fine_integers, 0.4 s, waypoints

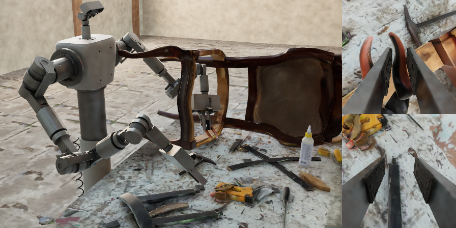R 712 -420 163, 63 23 -74, 61 -74 29, 38. L 582 161 133, 20 -43 -88, -69 -70 18, 18. Camera 1027 -1615 874, -32 88 -34, 94 34 0
71150,-42006,16302,26691,11276,11188,3801,58237,16066,13282,25750,-9835,5021,1770

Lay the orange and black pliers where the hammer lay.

71159,-42014,16294,26688,11286,11180,3794,46174,15904,17025,21546,-15230,4676,0
